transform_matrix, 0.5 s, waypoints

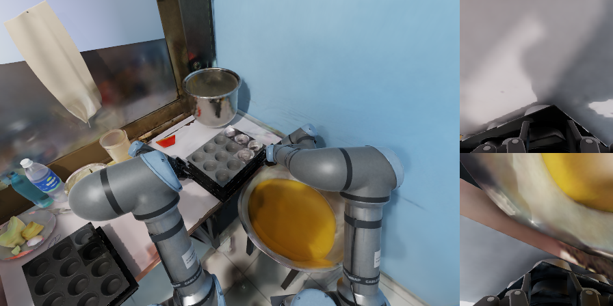R 695 -221 48, 12 63 -77, -98 19 0, 41. L 644 170 52, 7 -64 -77, 99 12 -1, 40. Camera -61 -4 952, 68 -4 -73, -8 -100 -3
right matrix: -0.145 -0.982 0.119 0.695 -0.753 0.187 0.631 -0.221 -0.642 0.002 -0.767 0.048; gripper: 0.041
left matrix: -0.098 0.992 0.075 0.644 0.760 0.124 -0.638 0.170 -0.643 -0.006 -0.766 0.052; gripper: 0.040

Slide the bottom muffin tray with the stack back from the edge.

right matrix: -0.080 -0.995 0.066 0.698 -0.758 0.103 0.644 -0.234 -0.647 0.002 -0.762 0.027; gripper: 0.040
left matrix: -0.166 0.977 0.135 0.641 0.745 0.214 -0.631 0.185 -0.646 -0.004 -0.764 0.028
